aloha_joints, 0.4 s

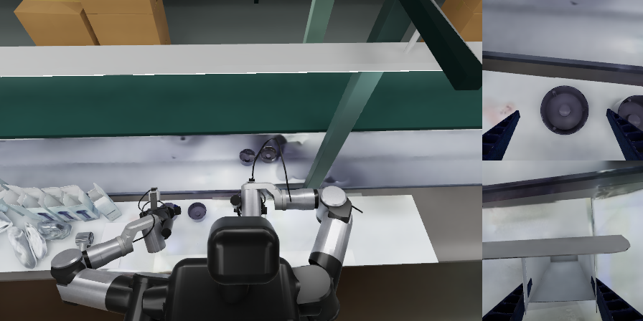R joints -83 -46 73 -115 -63 86 6, 370 -80 174, 33 -4 -94, -10 -99 0, 69. L joints -27 75 -49 -127 13 63 5, 419 306 134, 70 10 -71, 14 -99 0, 103. Camera -100 -6 1321, 54 -3 -84, -4 -100 2
[-0.467, 1.317, -0.854, -2.212, 0.231, 1.101, 0.091, 0.99, -1.442, -0.800, 1.273, -2.008, -1.104, 1.507, 0.097, 0.67]

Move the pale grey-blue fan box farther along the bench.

[-0.467, 1.317, -0.854, -2.212, 0.231, 1.101, 0.091, 1.00, -1.508, -0.836, 1.206, -2.037, -1.200, 1.562, 0.088, 0.62]
